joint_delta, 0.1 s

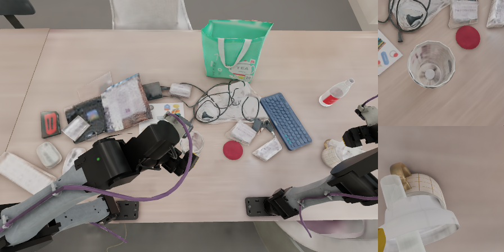R joints -54 105 96 -71 1 -62, 221 -623 158, 9 -17 -98, 13 -97 18, 92. L joints -61 73 86 -64 -6 -20, 170 41 292, 40 -48 -78, -65 -75 13, 93. Camera 4 21 850, 37 -2 -93, -3 -100 1

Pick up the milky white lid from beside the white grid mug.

R491553539378525385501
